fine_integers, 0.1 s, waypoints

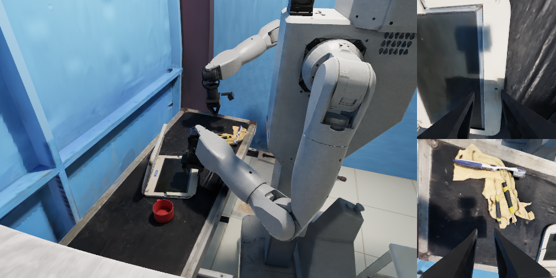R 372 -355 134, -14 -1 -99, -5 100 0, 28. L 428 1 30, 13 -9 -99, -99 -6 -12, 44. Camera 234 882 824, 11 -82 -56, -99 -14 0
37245,-35486,13449,679,-29997,92,2791,42752,96,2965,-22593,21365,-2388,4439

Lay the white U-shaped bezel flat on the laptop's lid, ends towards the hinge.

37305,-35491,13520,691,-29976,-51,2920,42712,-46,2651,-22765,21401,-2224,4586
